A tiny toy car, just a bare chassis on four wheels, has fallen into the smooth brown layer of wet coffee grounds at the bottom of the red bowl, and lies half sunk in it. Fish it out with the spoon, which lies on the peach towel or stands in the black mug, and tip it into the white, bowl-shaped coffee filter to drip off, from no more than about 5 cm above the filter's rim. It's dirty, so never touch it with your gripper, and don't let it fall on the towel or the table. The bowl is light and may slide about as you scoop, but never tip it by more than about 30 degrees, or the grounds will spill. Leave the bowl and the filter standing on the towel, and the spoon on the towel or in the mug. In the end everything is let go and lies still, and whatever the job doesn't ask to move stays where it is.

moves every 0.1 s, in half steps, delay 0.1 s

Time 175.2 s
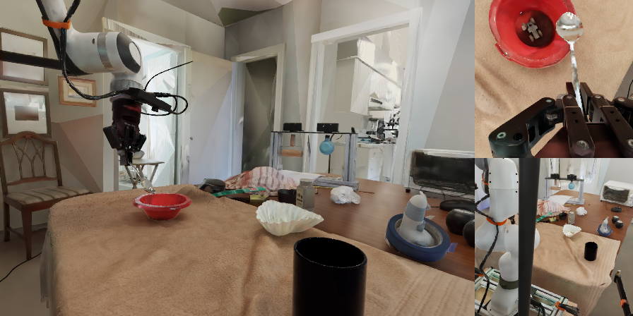C506 R424523417510596474463479409013e412400329

R474492504500480506490
R474492506500480506490
R474492506500480506490
R474492506500480506490
R479492506500484506490
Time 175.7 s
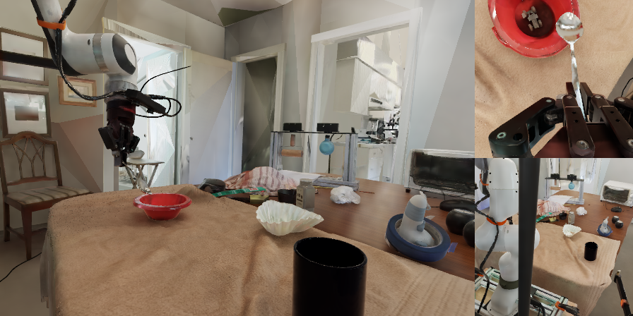C506 R421523416510596473471477407013e412401330

R485490506502488506490
R491488506502492506490
R493488505502492506490
R493488505501494504490
R494488507501494504490
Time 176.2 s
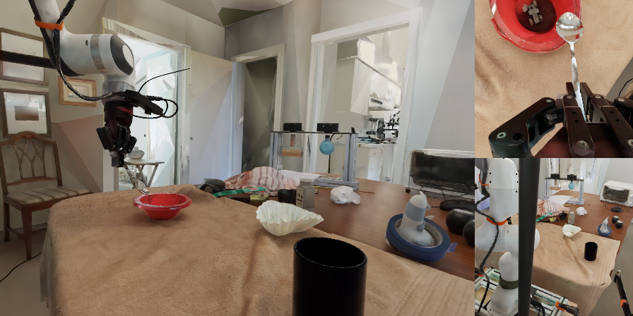C506 R420524416510596473475476406013e411401330

R494488507503496503490
R495488504
R496490501
R497492499
R499496498
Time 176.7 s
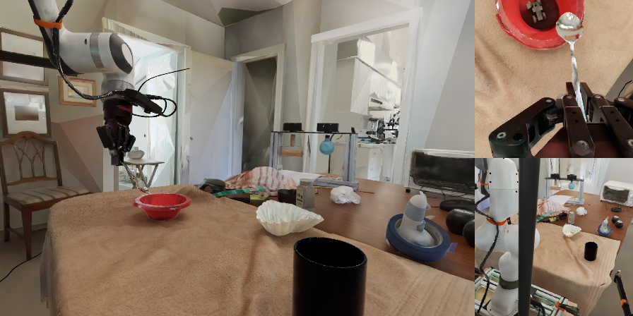C506 R419522418510596474478477405013e411400330

hold
R499500496
R499502496
R497502497
R499502496
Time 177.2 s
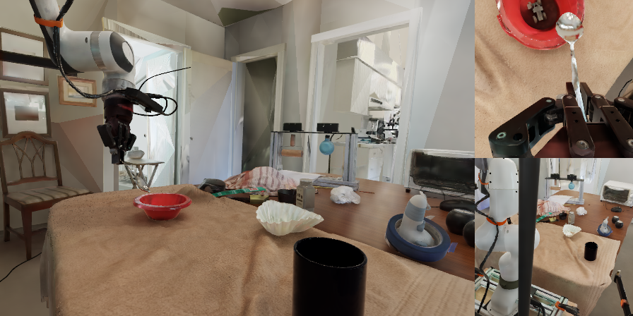C506 R419522418509596474478477405013e411400329

R499502496
hold
hold
hold
hold
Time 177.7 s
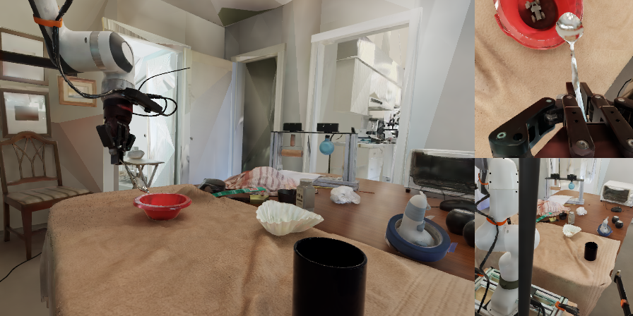C506 R419522417509596474478477405013e412400329

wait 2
R505506502494490513490
R509512501488480524490
R515516500483474533490
R519520503478470537490
R517522510478470537490
R514526514478470537490
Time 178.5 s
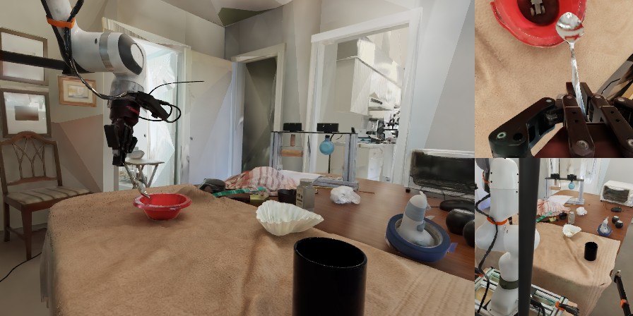C506 R421523415499595469494469405013e414401330

R513530516482476529490
R513534516486480525490
R510534515490486517490
R508534514490490513490
R505532513491494506490
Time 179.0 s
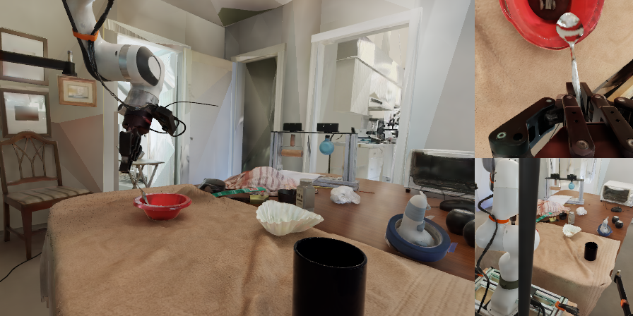C506 R425528415489592462513463408013e420407337

R504530516492498501490
R502530516494500496490
R505530517494502491490
R503530518497506486490
R502532521498508479490
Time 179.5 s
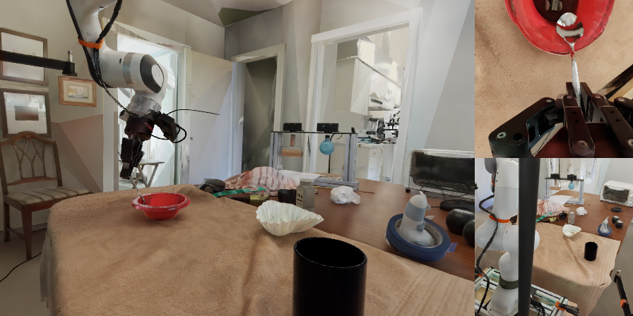C506 R424531416488591461513462408013e421409339

R501534523499510477490
R501534523500510474490
R502534521501510476490
R507534519502512478490
R510532515504512479490
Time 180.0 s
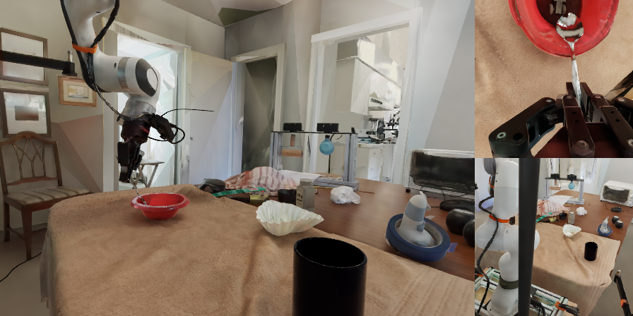C506 R423535418495593463504463407013e420410341

R514532514506510478490
R517528510507508480490
R518526508510506481490
R522524506511506480490
R525522503511506480490
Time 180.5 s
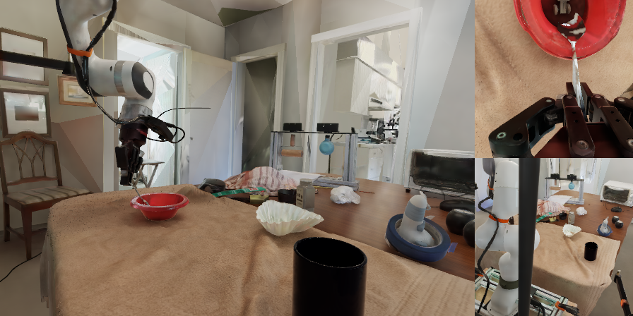C506 R423537421498594467497467406013e419410341

R526520500512504482490
R526518500512504482490
R526516500512504482490
R526516500512504482490
R525516498512504482490
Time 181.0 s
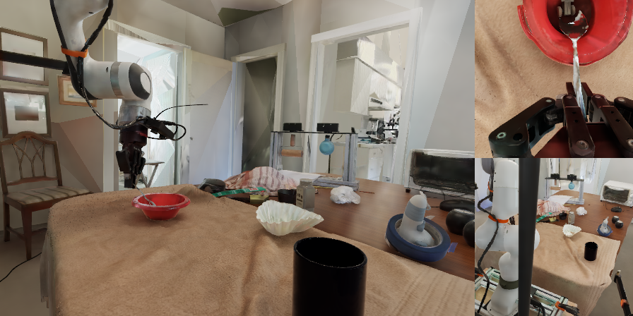C506 R426539422503597475493475403013e418408339

R523514499510504483490
R523512499509502485490
R524512501509502485490
R525510503507502486490
R525510503506502487490
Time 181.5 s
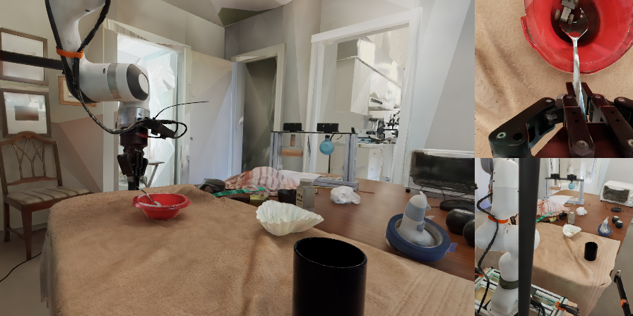C506 R428541422507598481491482402013e418407337

R523510504506502487490
R523508504506502487490
R519508503504502490490
R513506501503502490490
R511504500501502491490
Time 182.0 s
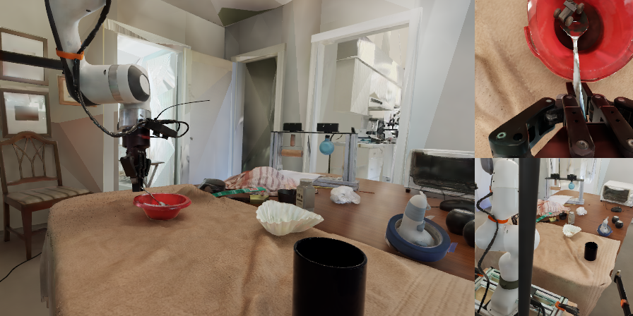C506 R431542423509598484490485402013e418407337

R509504501501502491490
R509504501501502491490
R509504501501502491490
R506504500500500494490
R504502500
